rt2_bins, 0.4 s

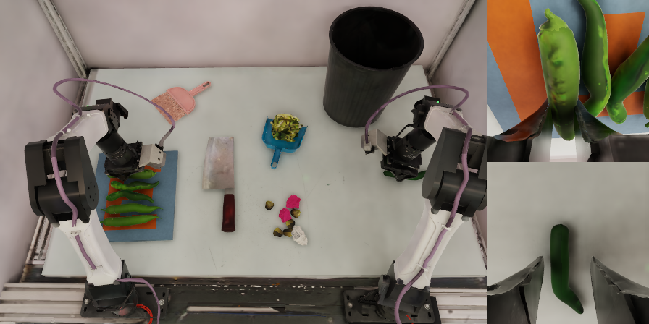R 362 -394 23, 4 25 -97, 99 -14 0, 46. L 337 357 36, -2 -19 -98, -100 1 1, 18. Camera -174 6 968, 51 3 -86, 2 -100 -2

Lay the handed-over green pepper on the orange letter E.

0 128 128 128 128 128 128 114 128 128 128 128 128 128 243
